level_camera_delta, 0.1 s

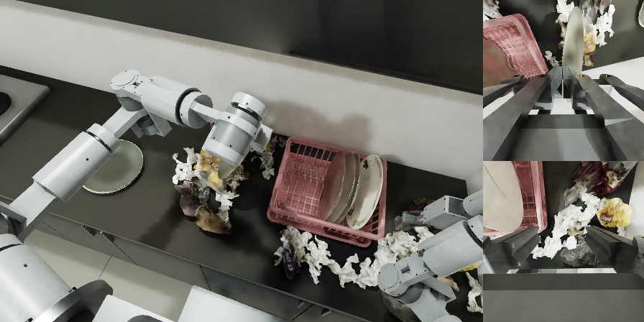R 484 768 288, 5 99 15, 95 0 -32, 67. L 23 650 487, 3 89 45, -88 -19 44, 2. Camera 981, 0 83 56, 100 0 0

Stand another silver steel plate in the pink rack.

R500497501500500500502 L566483482496503481498
